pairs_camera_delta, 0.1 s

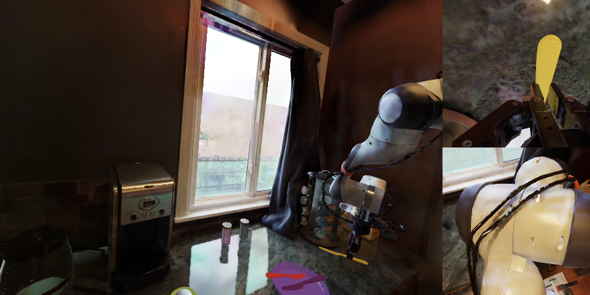R 550 459 751, -22 97 8, -54 -5 -84, 15. Camera 528, 8 -99 -10

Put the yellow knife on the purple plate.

position x=-19 y=-4 z=-41 rotation rx=-6.6 ry=+11.4 rz=+1.9 grip=-15
